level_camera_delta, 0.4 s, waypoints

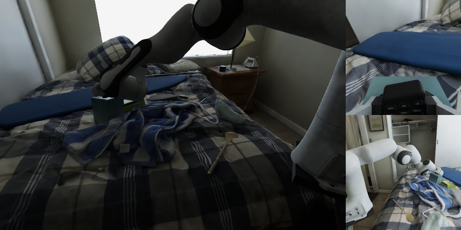R -332 287 790, -72 60 35, 50 11 86, 39. Camera 518, 0 46 89, 100 1 0

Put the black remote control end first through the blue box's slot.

R494501503503499503461
